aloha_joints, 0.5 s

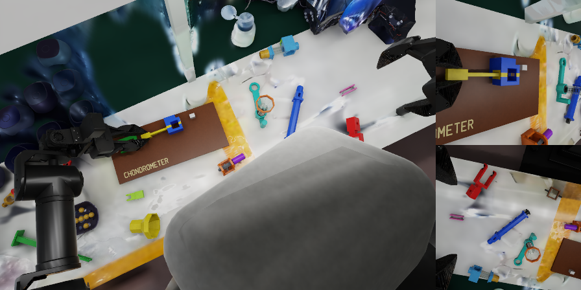R joints 79 -56 -89 -145 -7 4 82, 246 -380 311, 18 15 -97, 93 28 21, 92. L joints -11 31 -12 -81 -11 0 -80, 405 173 34, 0 -74 -67, -100 -1 1, 15. Camera 145 34 873, 19 -7 -98, -34 -94 0
[-0.193, 0.546, -0.210, -1.416, -0.186, 0.007, -1.404, 0.17, 1.383, -0.985, -1.553, -2.533, -0.121, 0.069, 1.439, 1.00]

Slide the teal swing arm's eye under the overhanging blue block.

[-0.192, 0.562, -0.204, -1.416, -0.188, -0.001, -1.408, 0.00, 1.383, -0.985, -1.553, -2.533, -0.121, 0.069, 1.439, 1.00]
